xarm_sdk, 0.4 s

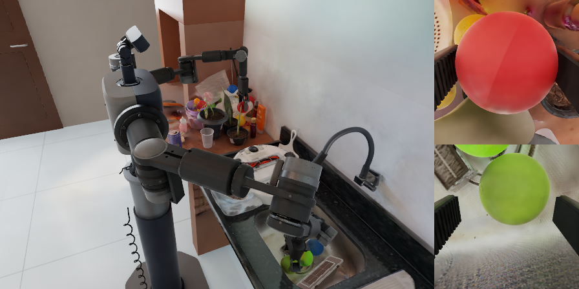R 433 -498 -82, 12 19 -97, -32 -92 -22, 72. L 648 362 125, 4 -4 -100, -8 -100 4, 67. Camera -67 -994 902, 31 77 -56, 93 -37 0
right.set_servo_cartesian([433.3, -497.6, -81.9, -167.3, -2.7, -19.9])
right.set_gripper_position(820)
left.set_servo_cartesian([648.4, 362.5, 125.5, 178.0, -2.5, -4.8])
left.set_gripper_position(764)

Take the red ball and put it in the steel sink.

right.set_servo_cartesian([433.7, -483.7, -65.3, -165.6, -1.9, -20.0])
right.set_gripper_position(849)
left.set_servo_cartesian([649.2, 370.3, 137.0, 177.2, -3.2, -4.7])
left.set_gripper_position(695)
